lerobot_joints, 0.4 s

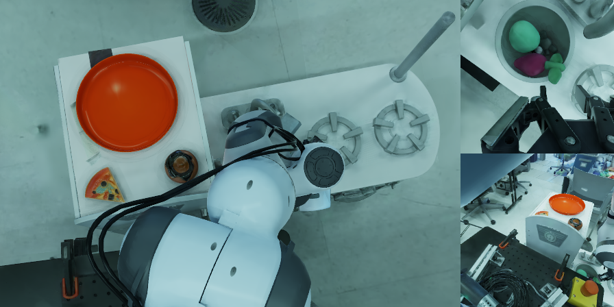R joints -26 63 -5 -102 52 170 55, 490 -341 -272, 18 0 -98, 71 -69 13, 46. Camera 303 -170 967, 18 -2 -98, -11 -99 0
{"j1.pos": -26.2, "j2.pos": 63.3, "j3.pos": -5.4, "j4.pos": -101.8, "j5.pos": 51.7, "j6.pos": 169.9, "j7.pos": 55.0, "grip.pos": 52}

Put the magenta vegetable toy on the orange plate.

{"j1.pos": -27.1, "j2.pos": 64.2, "j3.pos": -4.4, "j4.pos": -100.9, "j5.pos": 52.8, "j6.pos": 170.6, "j7.pos": 55.6, "grip.pos": 51}
